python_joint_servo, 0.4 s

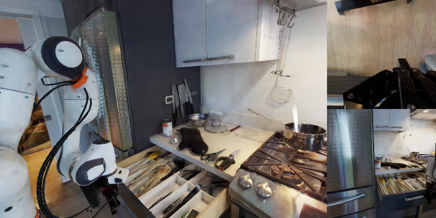R joints 3 22 0 -168 -1 190 14, 294 16 -100, -1 0 -100, 20 98 0, 0. Camera 1 -564 506, 75 61 -25, 62 -78 -8
arm.servo_j([0.051, 0.390, 0.000, -2.924, -0.023, 3.317, 0.252])
arm.gripper.move(0.000)

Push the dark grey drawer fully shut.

arm.servo_j([0.050, 0.394, -0.006, -2.909, -0.041, 3.315, 0.270])
